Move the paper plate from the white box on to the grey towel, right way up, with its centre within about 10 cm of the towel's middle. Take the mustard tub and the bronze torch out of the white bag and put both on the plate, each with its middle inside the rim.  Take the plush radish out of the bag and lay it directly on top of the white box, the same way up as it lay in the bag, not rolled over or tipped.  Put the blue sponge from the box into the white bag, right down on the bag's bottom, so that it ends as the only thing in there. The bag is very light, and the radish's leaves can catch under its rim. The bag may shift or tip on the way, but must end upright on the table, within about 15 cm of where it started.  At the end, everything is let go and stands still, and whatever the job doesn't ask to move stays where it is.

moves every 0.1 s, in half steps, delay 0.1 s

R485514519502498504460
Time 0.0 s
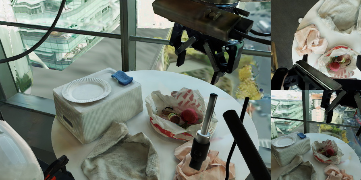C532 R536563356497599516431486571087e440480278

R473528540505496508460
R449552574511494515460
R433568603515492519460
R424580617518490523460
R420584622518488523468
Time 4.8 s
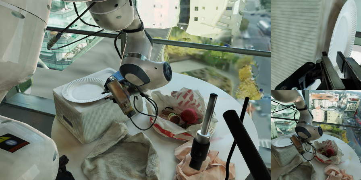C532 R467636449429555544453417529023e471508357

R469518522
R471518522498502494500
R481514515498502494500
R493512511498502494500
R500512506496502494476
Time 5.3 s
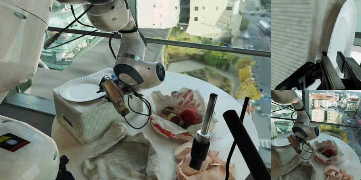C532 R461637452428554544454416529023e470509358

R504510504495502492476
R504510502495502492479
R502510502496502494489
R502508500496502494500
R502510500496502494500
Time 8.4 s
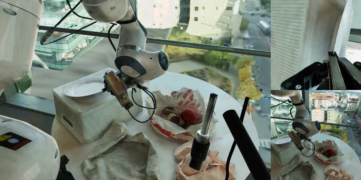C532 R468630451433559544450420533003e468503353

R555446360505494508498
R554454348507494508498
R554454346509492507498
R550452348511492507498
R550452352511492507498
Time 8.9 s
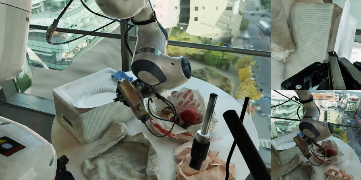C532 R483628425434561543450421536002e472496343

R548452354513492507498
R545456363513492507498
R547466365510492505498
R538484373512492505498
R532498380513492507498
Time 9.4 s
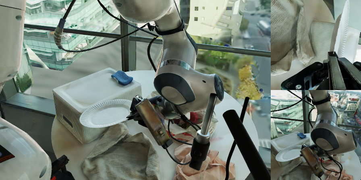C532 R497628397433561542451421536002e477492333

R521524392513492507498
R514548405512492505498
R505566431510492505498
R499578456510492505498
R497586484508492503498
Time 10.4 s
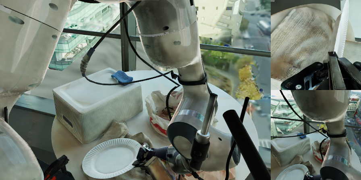C532 R501656370432563539449422537002e492506340

R508546536510498493498
R511536537507500489498
R510538535505500488498
R508542536503500488497
R504532536503500490497
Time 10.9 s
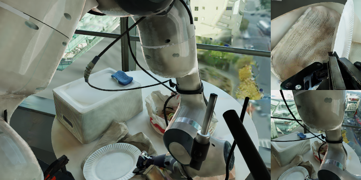C532 R502664370435566537445425537004e494511344

R502522536506502494496
R503514538506500496514
R501510538508500497513
R501508538508500497513
R497502538508500499500
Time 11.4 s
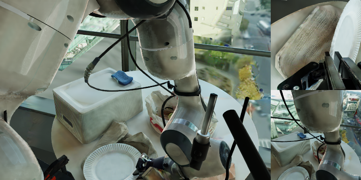C532 R503668370438569536443428539016e495513345

R498498532508500499500
R501496520506500500500
R503496508
R502496500
R500496498
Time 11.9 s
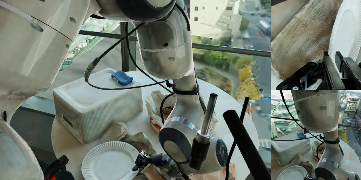C532 R502668375438569538442427537018e495514346

R500496498
R500496498
R500496498
R500496498
R500496498
R500496498
R498496498
R498496500
R496496500
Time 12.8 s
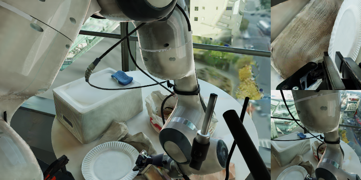C532 R503668374438568539442427537018e495514345

R496496500
R496496500
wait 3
R508488493
R517478487
R527464482
R533454480
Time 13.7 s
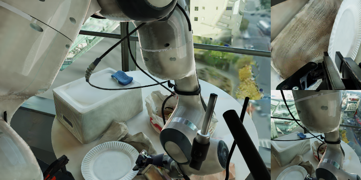C532 R503668374438568539443427536018e495513345

R535432488498500498540
R534414498494502498540
R536398532483518489540
R538386562473532480540
R540396589462542469540
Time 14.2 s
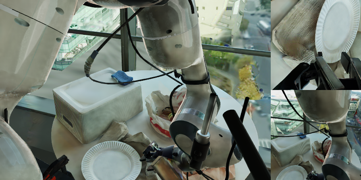C532 R512657375442570542443428540044e491506340

R537408610457550463531
R536432622457552461521
R540456624459554463512
R551480627459556461500
R563498630457558461500
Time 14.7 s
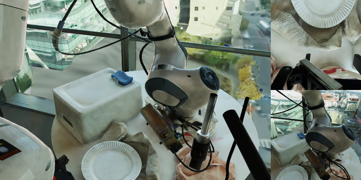C532 R520642397470588536447453570079e474494339

R572508639457558459500
R563514608468542468500
R570520612470542466500
R561520578478530473500
R570524593476532470500
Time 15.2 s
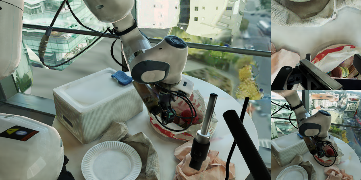C532 R526641417495598521465478591079e464499350

R574526611474534468500
R577540631474532470500
R574556645476528472500
R572578639482518477500
R573592629487510483500
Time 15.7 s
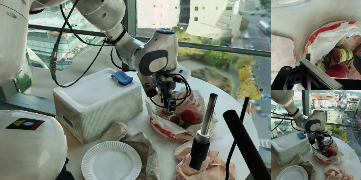C532 R536645435511599508482494598079e458514365

R563588606489504489500
R556578590493502492500
R541552565496500494500
R523532547
R506516534
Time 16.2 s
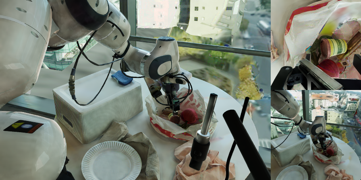C532 R546657448516599504484499599079e462534374

R498508526
R494504522
R493506518
R495508514
R497508508
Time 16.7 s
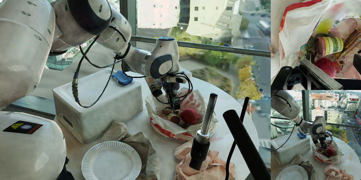C532 R546658451517599504484499599079e463537375

R500506504
hold
hold
hold
hold
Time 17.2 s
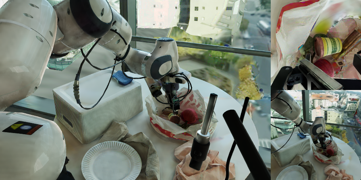C532 R547659452517598503484500599079e464539375

R496498498
R496498498
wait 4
R502516502500496500500
R506534506500490500500
R513554507500490500500
R523568510500490498500
R527568510500492498500
R527562510502494496500
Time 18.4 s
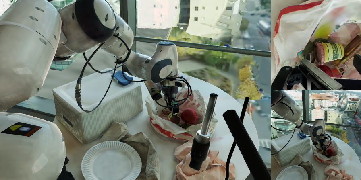C532 R546665452515599502482500598079e465542375

R521554511502494496500
R519548511504494496500
R515534513504494496500
R515522513506496496500
R515514513506496496500
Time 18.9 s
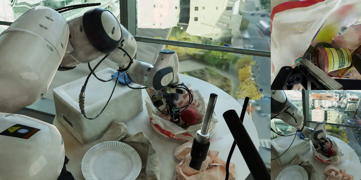C532 R547673451515599501482502598079e468548376

R513510511506496496500
R513508511504496496460
R513510511504496496460
R511510509504496496460
R508508505502496498460
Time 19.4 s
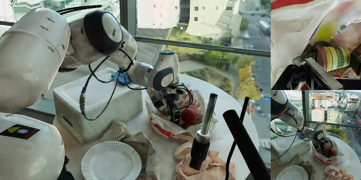C532 R548673452516599503481501598063e468550376

R504506502502498500460
R502506500502500500460
R500504500502500500460
R500504500
hold
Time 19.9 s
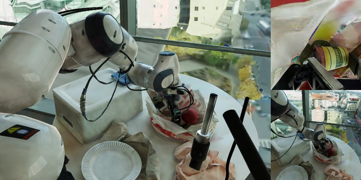C532 R549674453517598504479500598060e469550376

hold
hold
hold
hold
hold
hold
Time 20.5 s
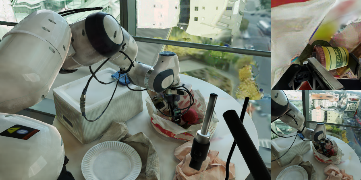C532 R549674453517598504480499598060e469550376

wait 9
R496480494
R493460490
R491430489
R489400487
R478366477496498502490
R470342466494496504490
R439340434493490509490
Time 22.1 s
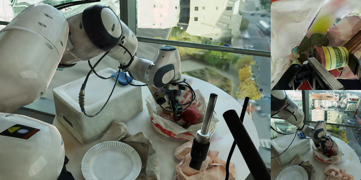C532 R550665455518598507479497598060e468544375

R411346402489484513490
R385374371487480517490
R370400354487476517490
R359430343487474517490
R357450339489474517490
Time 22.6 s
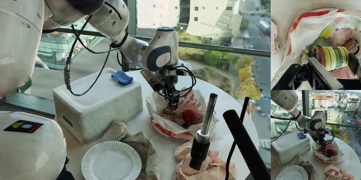C532 R539646445512599507468497595060e460521369

R353466338491472517490
R351472340493472517490
R349474342495472516490
R349474344497472516490
R349472348497470516490
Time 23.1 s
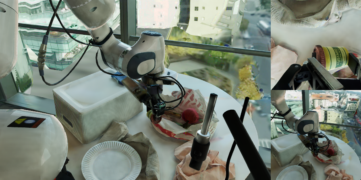C532 R518646421504600503454499589060e455503357

R350472350499470518490
R354476358499470518490
R360482363499472516490
R367498371499472516490
R371514376501472516490
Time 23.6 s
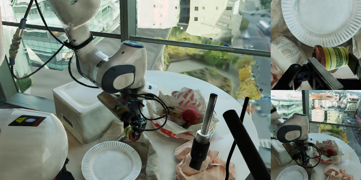C532 R496647398495600500440497580059e453492344

R386536389501476516490
R403552402501478514490
R435564430501484510490
R461574455501490508490
R482570475498494504490
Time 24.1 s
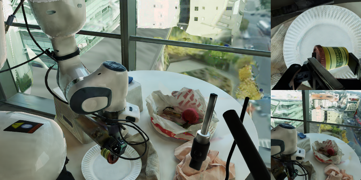C532 R477657380488599499429492570059e455492344

R493564490
R498552502
R499542508
R499524510
R499510510
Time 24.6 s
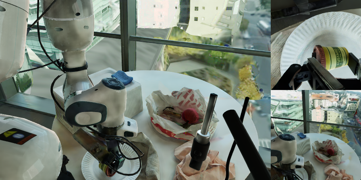C532 R476668377487599497428492569059e460500353

R499500510
R499496508
R499496508502500502516
R498496506502500502516
R498496506502500502516
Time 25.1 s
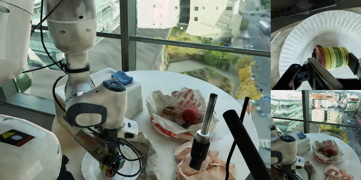C532 R476670378487599498428492569062e462501354

R498496502502500502511
R498498498
R498498496
R500498496
R500498496
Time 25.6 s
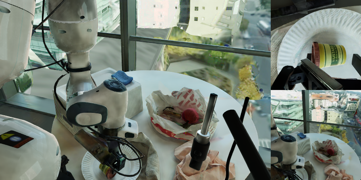C532 R476669379486599499428490569076e463501353

R498498496
R498498496
R498498496
R500498496
R500498496
R500498496
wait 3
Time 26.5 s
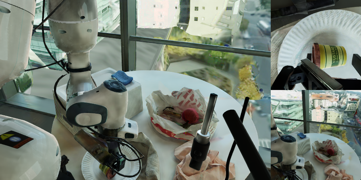C532 R476670378486599499428490569076e463501353

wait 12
R500476500
R500452500
R505428508500504500472
R503410512500508502472
R518400535502524502475
